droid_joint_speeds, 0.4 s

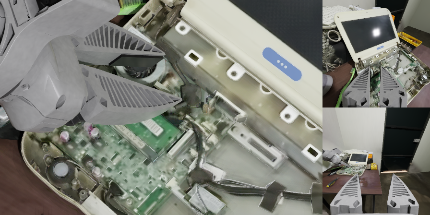R joints -143 4 9 -168 4 -24 7, 361 -263 213, 94 0 -34, 1 -100 3, 119. L joints -35 -25 -159 -80 173 -17 -33, 708 67 46, 53 -37 -76, -56 -83 1, 36. Camera 447 -143 804, 30 23 -93, 60 -80 -1

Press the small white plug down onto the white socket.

[0.00, 0.00, 0.00, 0.00, 0.00, 0.00, 0.00, 0.01, -0.12, 0.00, -0.20, 0.05, 0.00, 0.33, 0.29, 0.70]
